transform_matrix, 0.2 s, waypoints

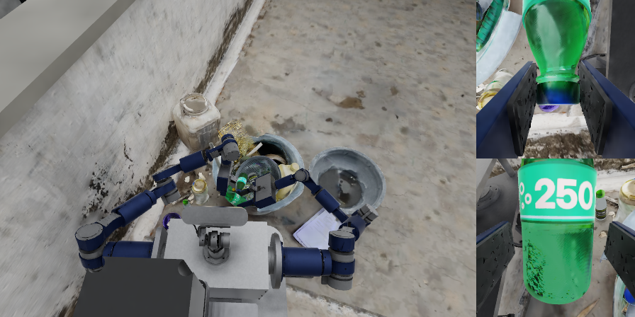R 337 -69 368, -15 82 -56, 95 -3 -30, 67. L 356 9 423, -22 6 -97, -97 12 23, 28. Camera -182 -49 1554, 53 0 -85, 3 -100 2
right matrix: 0.265 0.952 -0.153 0.337 0.578 -0.030 0.816 -0.069 0.772 -0.304 -0.558 0.368; gripper: 0.067
left matrix: -0.133 -0.965 -0.225 0.356 -0.991 0.122 0.060 0.009 -0.030 0.230 -0.973 0.423; gripper: 0.028

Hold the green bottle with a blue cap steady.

right matrix: 0.271 0.949 -0.160 0.336 0.577 -0.027 0.816 -0.065 0.771 -0.313 -0.555 0.365; gripper: 0.068
left matrix: -0.133 -0.965 -0.224 0.356 -0.991 0.122 0.060 0.009 -0.030 0.230 -0.973 0.423; gripper: 0.017
